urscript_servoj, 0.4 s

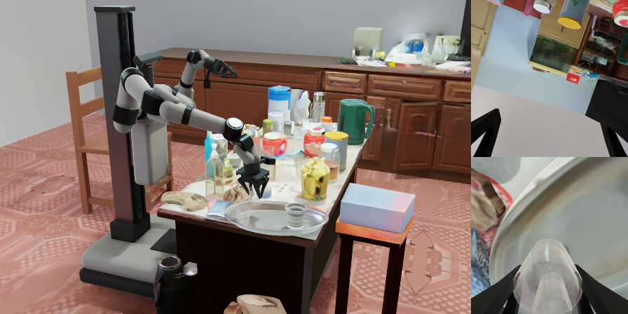R joints -77 39 -74 -65 23 31 -64, 543 -253 90, 6 16 -99, 93 -36 0, 45. L joints 34 66 126 -141 19 -49 -78, 274 255 404, 93 1 -36, -13 94 -31, 89. Camera 1005 -1714 786, -32 88 -34, 94 34 0
servoj([-1.3456, 0.6801, -1.2956, -1.1275, 0.4006, 0.5472, -1.1152]) # right
rq_move(128) # right
servoj([0.5876, 1.1585, 2.2055, -2.4638, 0.3278, -0.8503, -1.3682]) # left
rq_move(3) # left

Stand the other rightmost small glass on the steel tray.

servoj([-1.3261, 0.6656, -1.2850, -1.0996, 0.3863, 0.5258, -1.1206]) # right
rq_move(146) # right
